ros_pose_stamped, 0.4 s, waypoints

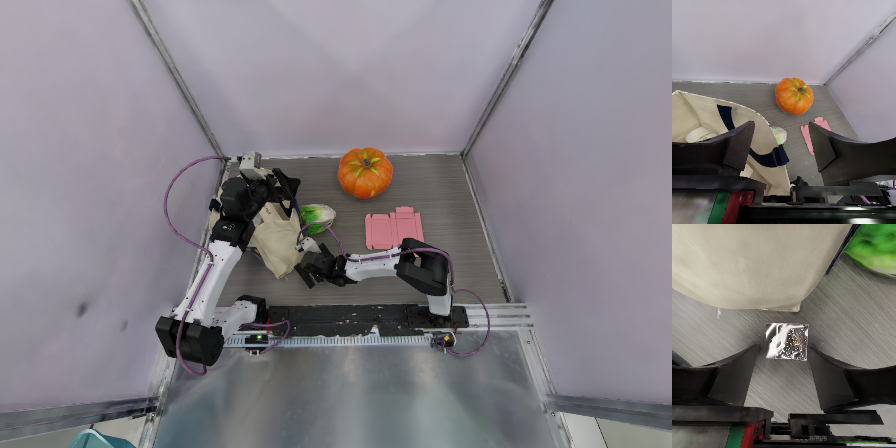R 173 112 18, 49 46 -74, 68 -73 0, 81. L 347 184 326, 91 -40 -13, -33 -87 37, 88. Camera -170 16 951, 50 2 -87, -1 -100 -3
right_pose: {position: {x: 0.1728, y: 0.1119, z: 0.0183}, orientation: {x: -0.868, y: -0.342, z: -0.335, w: 0.131}}
right_gripper: {position: 0.0806}
left_pose: {position: {x: 0.3469, y: 0.1844, z: 0.3262}, orientation: {x: 0.752, y: -0.014, z: 0.607, w: 0.256}}
left_gripper: {position: 0.0876}

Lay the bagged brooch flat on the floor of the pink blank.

right_pose: {position: {x: 0.1721, y: 0.1069, z: 0.0198}, orientation: {x: -0.874, y: -0.335, z: -0.329, w: 0.123}}
right_gripper: {position: 0.0523}
left_pose: {position: {x: 0.3469, y: 0.1844, z: 0.3265}, orientation: {x: 0.752, y: -0.014, z: 0.607, w: 0.256}}
